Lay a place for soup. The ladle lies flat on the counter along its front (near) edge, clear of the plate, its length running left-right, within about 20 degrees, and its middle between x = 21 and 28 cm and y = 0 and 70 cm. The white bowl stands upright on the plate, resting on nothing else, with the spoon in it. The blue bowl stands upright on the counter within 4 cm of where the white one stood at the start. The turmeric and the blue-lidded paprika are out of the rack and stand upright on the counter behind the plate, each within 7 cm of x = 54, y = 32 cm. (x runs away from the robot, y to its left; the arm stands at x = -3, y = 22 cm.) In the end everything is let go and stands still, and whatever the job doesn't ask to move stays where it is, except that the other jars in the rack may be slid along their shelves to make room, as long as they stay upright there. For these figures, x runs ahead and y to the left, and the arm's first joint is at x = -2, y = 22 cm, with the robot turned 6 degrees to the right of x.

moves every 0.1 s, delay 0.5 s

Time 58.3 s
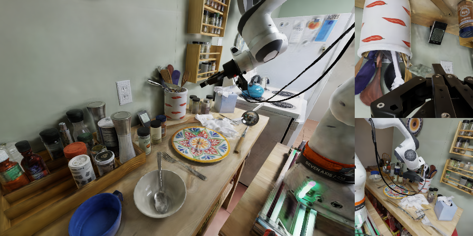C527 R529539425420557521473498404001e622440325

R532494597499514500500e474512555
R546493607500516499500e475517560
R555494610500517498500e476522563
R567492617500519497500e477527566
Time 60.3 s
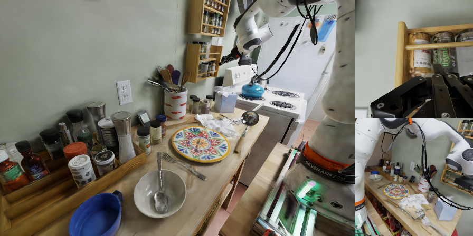C527 R578526528450559563422501437001e601454377

hold
hold
hold
hold
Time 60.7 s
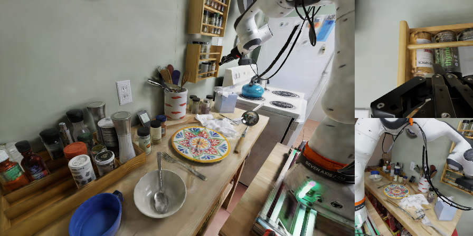C527 R578526529449559563422500437001e601454378

hold
R494503505
R488507512
R483511518
R481515523
R480518525
R480518527
R483516524
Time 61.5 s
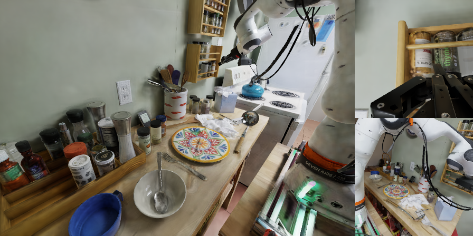C527 R577526529448559562423500436001e600455379

R487514522
R490512518
R492510515502503500500
R492508512502503501500
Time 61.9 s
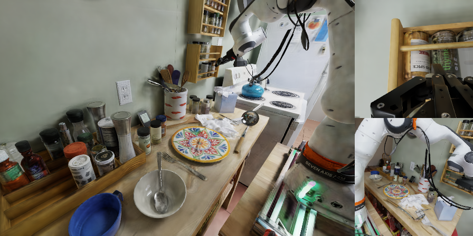C527 R571530533448560561424499436001e598458383

R491507511502503501500
R488505508502503501500
R486504506503502501500
R484502501503502501500
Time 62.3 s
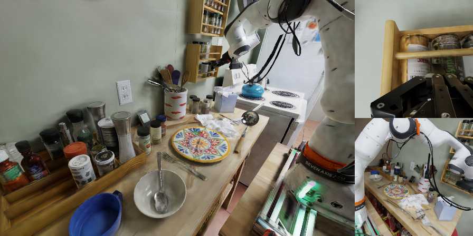C527 R567535537448561560424499435001e596463387

R482501496503502501500
R479500487503502500500
R477500479502502500500
R474500471
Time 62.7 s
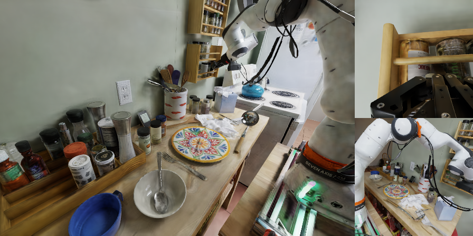C527 R565537538448561560424499435000e595465389

R474499464
R479497463
R482496465
R499490467
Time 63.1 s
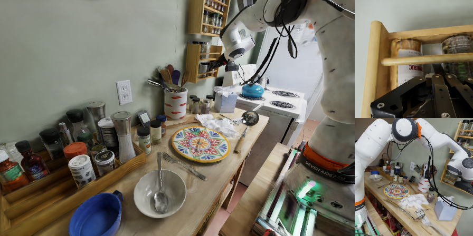C527 R560538538448560561423498436000e593465388

R516484469
R533484481504507501540
R542486492506512502540
R540492497507514502540
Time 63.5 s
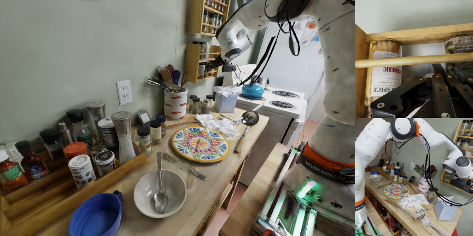C527 R554538532449560562422498437000e592462385

R533498503507517501540
R525501505507517501540
R518501507506517500532
R511502505504512499523
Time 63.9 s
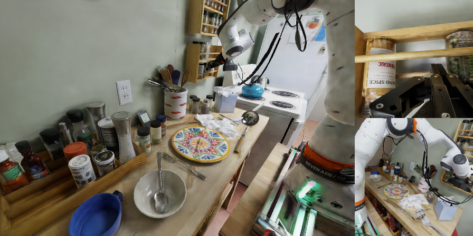C527 R557535529450558564421498439008e593459381

R509502508504511498514
R508503508504510498505
R509504509504510498500
R509504509503510498500
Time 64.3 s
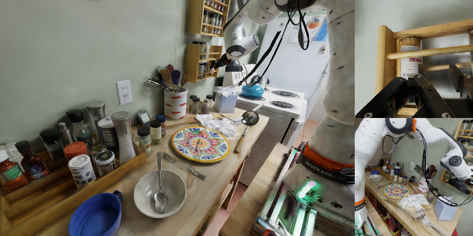C527 R567533531459551576411498454048e594458381

R509504509503510497500
R509504509503510497500
R508504507503509497500
R506504504502506497500
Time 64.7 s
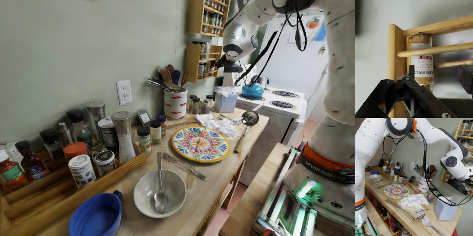C527 R569532533465548580408497461062e593459381

R504504501501504496500
R504503500500503496500
R503503498500503496500
R503503498500503496500
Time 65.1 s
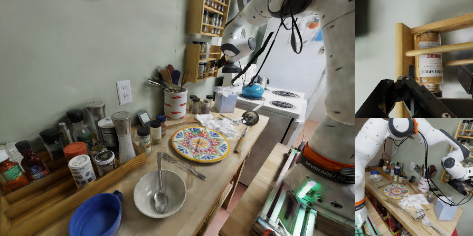C527 R571532536470546584405497468062e592461383

R502503498500502497500
R501503499
R501502499
hold
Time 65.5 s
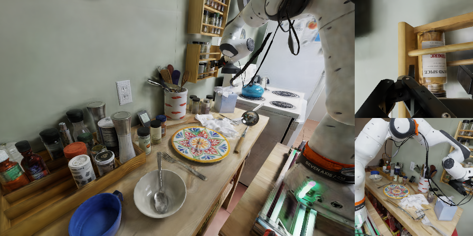C527 R572532537472545585405497470062e590462384

hold
hold
hold
hold
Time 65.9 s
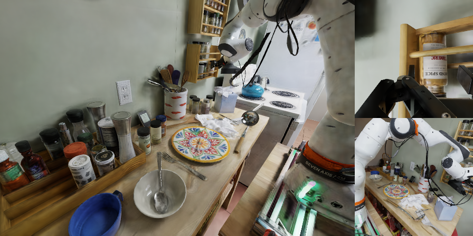C527 R572533536475546585404500472062e589463384

hold
R496500506
R493501511500501500500
R490502517
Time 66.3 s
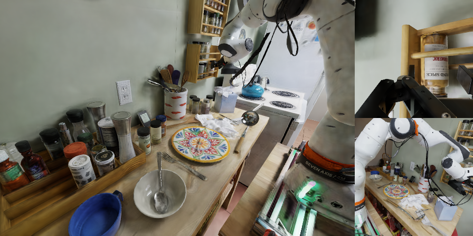C527 R573533536476546586404500473062e589463384

R488504520
R488506521
R491506522
R493505519
R495504515
R493503506
R492501498
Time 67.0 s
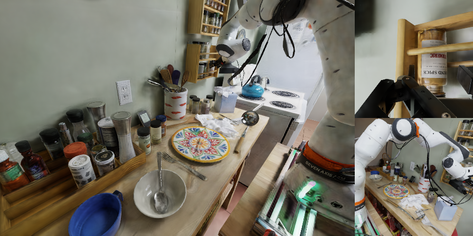C527 R570533539476545586404501473062e588465386

R493500496
R494500493
R494500491
R497499492
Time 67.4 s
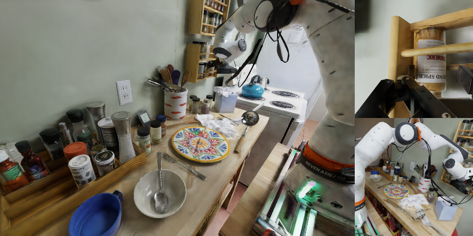C527 R567534543476546586404502473062e586469389

R500498494
R503498497
R505498500
R506498502
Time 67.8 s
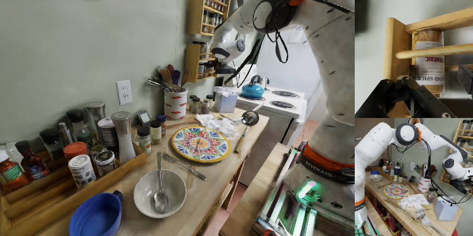C527 R565535543477546586404501474062e586470389

R506498504
R505498504
R503498503
R500499502
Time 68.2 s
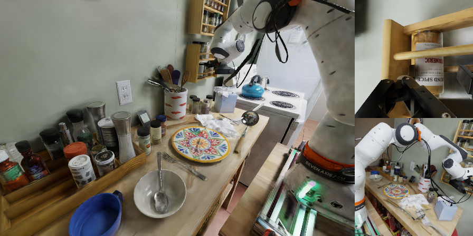C527 R565535543477546586403501474062e585470389

hold
hold
hold
hold
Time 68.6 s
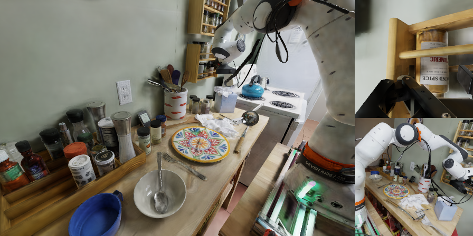C527 R567534543478546586403502474062e586470389

hold
hold
hold
hold
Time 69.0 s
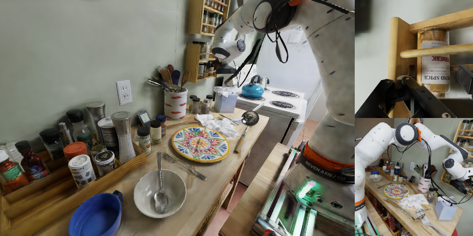C527 R567534543478546586403502474062e586470389

hold
hold
hold
hold
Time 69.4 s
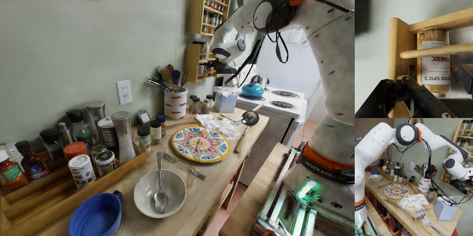C527 R567534544477546586403500474062e586470390

R499500502
R497500504
R497500505
R497500506
R498501507
R499502507
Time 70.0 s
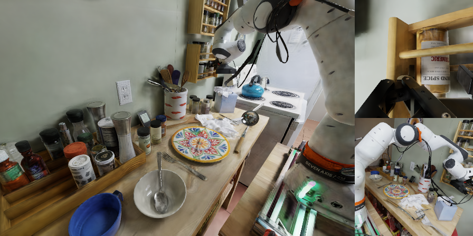C527 R566534544476546586404500473062e586470390

R500503506
R501504505500501500460
R501504503500502500460
R501504503500501499460
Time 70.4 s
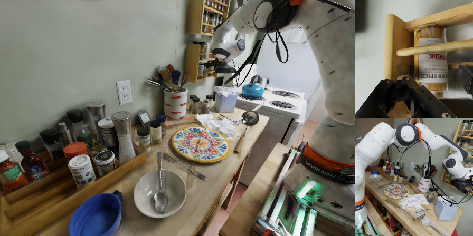C527 R565534544476546585404500473062e586470390

R500504503501501499460
R499504503500501499460
R499504503500501499460
R499504503501501499460
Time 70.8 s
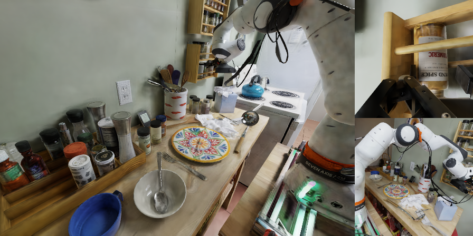C527 R565533545475546585404499472054e587470390

R500504503
R499504503
R499504503
R499504502
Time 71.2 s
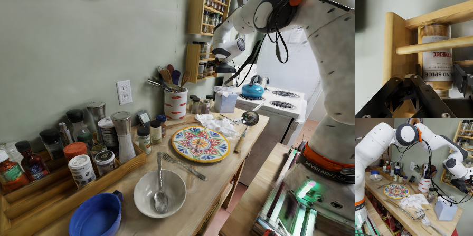C527 R565533545475546585404499473046e587470390

R498504501
R498504501
R498504501
R498504501
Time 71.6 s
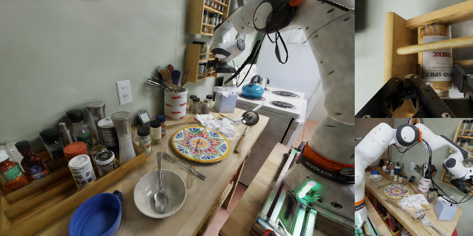C527 R566533545476545586404499474046e587470390

R497503496501495500490
R495502491502491501490
R495501486506487504490
R494501480510483508490
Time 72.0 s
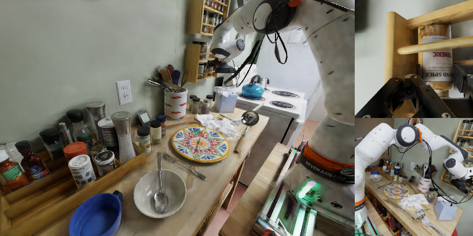C527 R566533545477545586403499474046e587471391

R495501476514481510490
R496500473517481511490
R498501471518485512490
R501501470518488512490
R502502473513493509490
